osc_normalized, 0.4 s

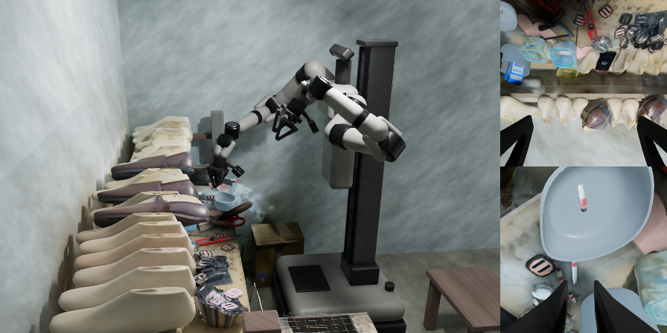R 481 -65 98, 15 -8 -99, 48 88 0, 22. L 276 247 407, 57 -3 -82, 2 100 -2, 89. Camera 512 1806 859, -9 -94 -34, -100 9 0

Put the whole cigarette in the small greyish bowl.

[0.256, -0.210, -0.249, -0.007, -0.005, -0.008, 0.50, 0.000, 0.000, 0.000, 0.000, 0.000, 0.000, -0.98]
